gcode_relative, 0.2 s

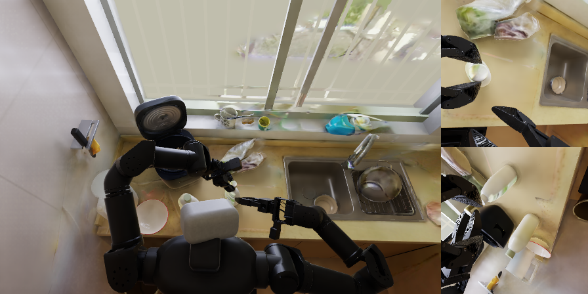R 326 -128 213, 36 80 -48, -33 60 73, 58. L 407 -96 188, 9 -48 -87, -98 -17 0, 34. Camera -91 -36 1322, 53 1 -85, 3 -100 1

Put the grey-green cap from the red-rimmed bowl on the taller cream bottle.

T1 G91 G1 X0.0 Y0.0 Z0.0 A0.0 B0.0 C0.0 S58.2
T2 G91 G1 X-0.5 Y-0.6 Z-0.5 A-0.1 B0.3 C-0.3 S19.8
